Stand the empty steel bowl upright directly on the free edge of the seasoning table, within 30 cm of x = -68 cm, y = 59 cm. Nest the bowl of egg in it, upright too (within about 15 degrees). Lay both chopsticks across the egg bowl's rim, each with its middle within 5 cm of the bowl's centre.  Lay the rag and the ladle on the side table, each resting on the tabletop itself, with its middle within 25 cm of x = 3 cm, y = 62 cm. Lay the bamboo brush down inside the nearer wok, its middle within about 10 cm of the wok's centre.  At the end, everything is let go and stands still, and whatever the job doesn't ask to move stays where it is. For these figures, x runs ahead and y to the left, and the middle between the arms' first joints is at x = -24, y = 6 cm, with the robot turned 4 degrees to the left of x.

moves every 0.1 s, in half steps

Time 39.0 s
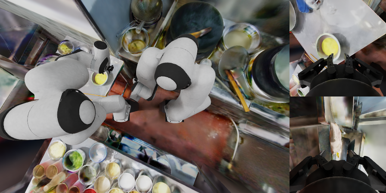C582 R497704340540527588512404525085e521578291 L396693326464592488586538533041e428560243

R507554560506504495500 L463602509
R515546556505504496500 L468600506
R513536545505504496500 L475586506
R509530537 L478572509
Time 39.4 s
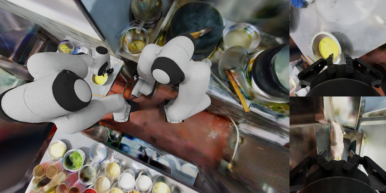C582 R500708348541525588510403523085e520582296 L392704325464592487586539533041e425559255

R505526524 L485552514
R499524514 L487536518
R497524508 L489524522
R496524505 L490520523
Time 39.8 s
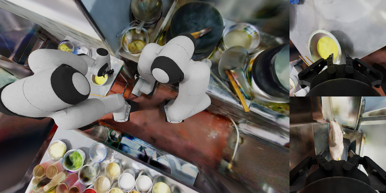C582 R500708350541524588510403522085e520582297 L391706324464592486586538533041e424559259

R496524505 L492520521
R496524505 L491520518
R498524503500502500460 L494522515500500497460
R500518503500502500460 L497522508498498496460
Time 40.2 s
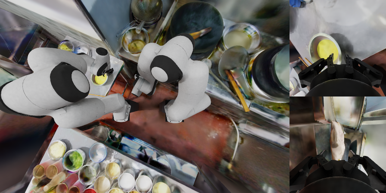C582 R500711350542525587510403523075e519584298 L390707327464593488586538533032e423560260

R500512500502500501460 L499520502497498498460
R498502499502500501460 L501514498497500498475
R498496499503500502460 L502506497498500499490
R502488504504500501460 L505502494
